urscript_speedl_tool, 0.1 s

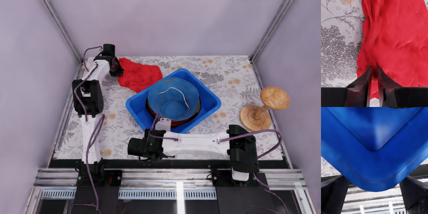R -13 752 241, 10 82 56, 99 -1 -16, 81. L -262 812 719, 1 82 58, 91 -25 33, 9. Camera 859, -2 86 51, 100 2 0

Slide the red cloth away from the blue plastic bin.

speedl(in_tool([0.105, 0.031, 0.077, 0.00, 0.00, 0.00]), a=5) # right
rq_move(33) # right
speedl(in_tool([0.043, -0.165, -0.012, 0.00, 0.00, 0.00]), a=5) # left
rq_move(255) # left
